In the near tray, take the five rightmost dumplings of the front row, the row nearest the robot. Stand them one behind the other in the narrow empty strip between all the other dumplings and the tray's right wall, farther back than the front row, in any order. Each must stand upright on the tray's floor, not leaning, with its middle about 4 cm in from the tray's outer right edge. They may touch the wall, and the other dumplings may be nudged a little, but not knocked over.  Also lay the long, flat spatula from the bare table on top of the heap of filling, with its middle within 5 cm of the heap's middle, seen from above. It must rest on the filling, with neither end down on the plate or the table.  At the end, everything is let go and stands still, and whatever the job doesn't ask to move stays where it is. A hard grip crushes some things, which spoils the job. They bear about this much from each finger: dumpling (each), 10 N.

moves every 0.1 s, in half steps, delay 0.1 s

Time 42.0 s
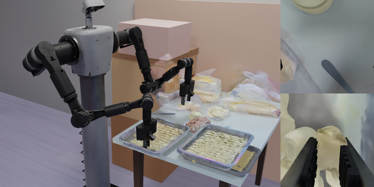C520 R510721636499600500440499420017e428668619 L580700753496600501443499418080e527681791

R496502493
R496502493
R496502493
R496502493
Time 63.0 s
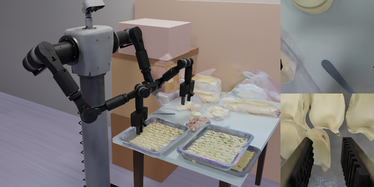C520 R500722680501600501451501413024e431669632 L580700753496600501443499418080e527681791

R503500508e509490496
R503500505e511488495
R503502501
R503500505
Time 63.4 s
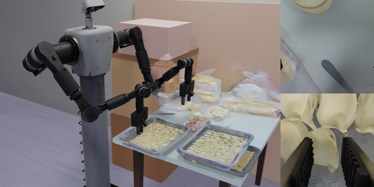C520 R500723681500600500451500413024e432668632 L580700753496600501443499418080e527681791

R503500505
R502500503
R501502502
R501504502
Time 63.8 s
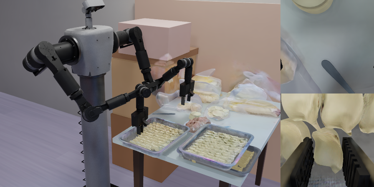C520 R501723682500600501451501413024e432668633 L580700753496600501443499418080e527681791

R501504502e507492493
R500504500e506492491
R501504497
R500506500
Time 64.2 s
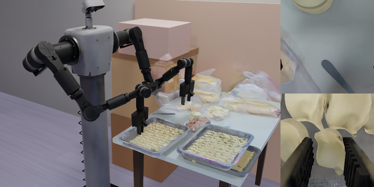C520 R501723683501600500452501412024e433667632 L580700753496600501443499418080e527681791

R500504500
hold
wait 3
R500500500500500500495
R500502500500500500495
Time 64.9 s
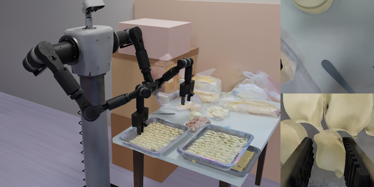C520 R501724683501600500452501412022e433667632 L580700753496600501443499418080e527681791

R500502500500500500495
R500500500500500500495
R500500500500500500495
hold
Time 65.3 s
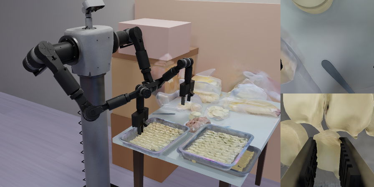C520 R501724683501600500452501412017e433667632 L580700753496600501443499418080e527681791

hold
hold
R500488500
R500476500
R500470500
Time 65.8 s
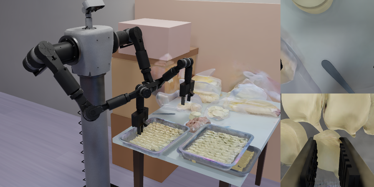C520 R500722682500600500452500412017e433667632 L580700753496600501443499418080e527681791

R503470501
R503470501
R502470499
R501470502
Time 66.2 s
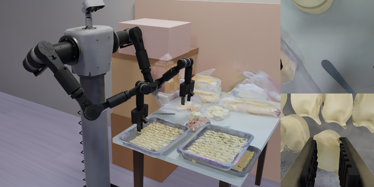C520 R500717682500600500452500412017e435665631 L580700753496600501443499418080e527681791

R503470501e515482490
R503470501e517480489
R502482496
R502494499
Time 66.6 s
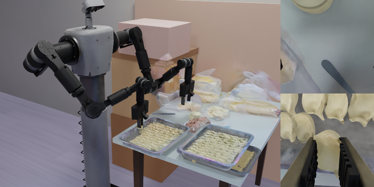C520 R501711682500600500451500413017e437663630 L580700753496600501443499418080e527681791

hold
hold
R516506470498502501500e504492488
R557518394498506504500e510474454
R592522308498514504500e515452418
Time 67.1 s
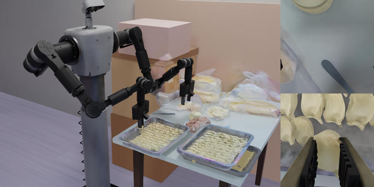C520 R504712678499600500452500412017e438661627 L580700753496600501443499418080e527681791

R605510251498520501500e514436399
R588494255499522498500e510434404
R552488327499518496500e504452435
R521490423499508498500e500480471
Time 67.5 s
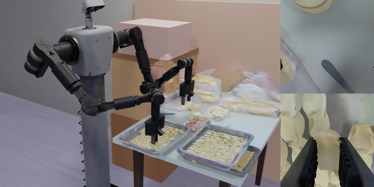C520 R522714634500600500441499419017e440651611 L580700753496600501443499418080e527681791

R504498481
hold
hold
hold
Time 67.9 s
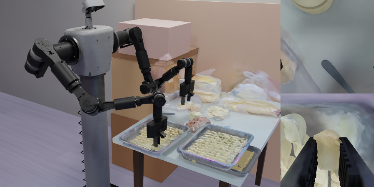C520 R524713628500600500440500420017e440648608 L580700753496600501443499418080e527681791

R497506495e494504494
R487518485e485512488
R485520481e482514488
R492512488e490508492
R498504497
hold
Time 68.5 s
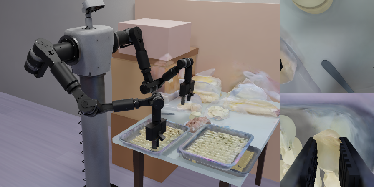C520 R522716625500600499440499420017e439650607 L580700753496600501443499418080e527681791

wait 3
R500506500
R499512498
R499514498
R497514499
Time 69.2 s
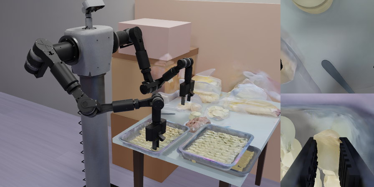C520 R522717625500600500440500420017e438650607 L580700753496600501443499418080e527681791

R497512499
R499510498
R499510498
R499508498
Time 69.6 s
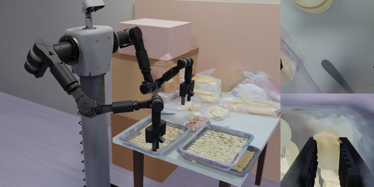C520 R522719625500600500440500420017e438651607 L580700753496600501443499418080e527681791

R499506498
R499506498
R499506498
R498506501
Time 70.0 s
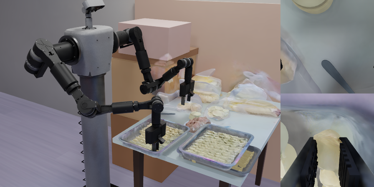C520 R522721625500600500440500420017e438651607 L580700753496600501443499418080e527681791

R498506501
R500506500
R499506498
R499506498
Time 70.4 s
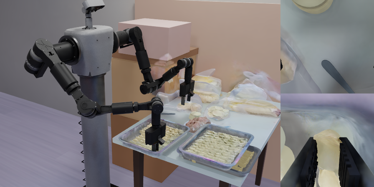C520 R522722625500600500440500420017e437652607 L580700753496600501443499418080e527681791

R500504500
R500504500
R500506500
R500506500
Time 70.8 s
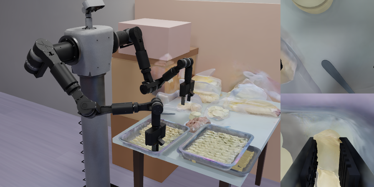C520 R522723624500600500440500420017e437652607 L580700753496600501443499418080e527681791

R498506501
R497504499
hold
hold
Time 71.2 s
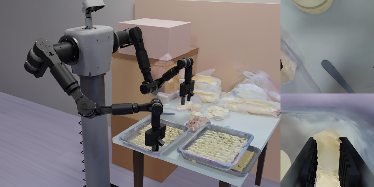C520 R521724625500600500440500420017e437652607 L580700753496600501443499418080e527681791

hold
hold
R500500500500500500507
R500500500500500500507
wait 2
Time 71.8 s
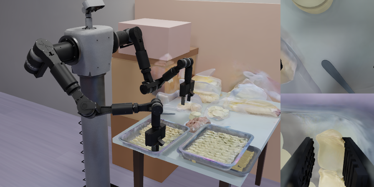C520 R522723625500600500440500420023e437652607 L580700753496600501443499418080e527681791

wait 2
R500488500
R502476499
R502472499
R502474499
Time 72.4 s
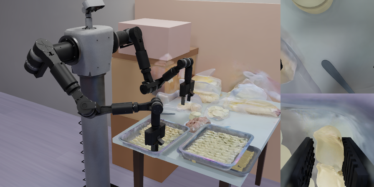C520 R521722625499600500440499420023e437652607 L580700753496600501443499418080e527681791

R502472499
R502470499
R504470499
R502470499
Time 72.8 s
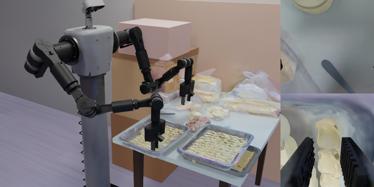C520 R520716625499600499440499420023e438650606 L580700753496600501443499418080e527681791

R502470499
R503474498
R503486498
R502494499
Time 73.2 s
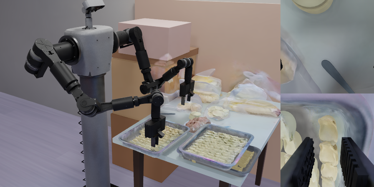C520 R521711625499600499440499420023e438649605 L580700753496600501443499418080e527681791

hold
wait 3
L492508506501494502494
L483514511501486502494
L479518512501484502487
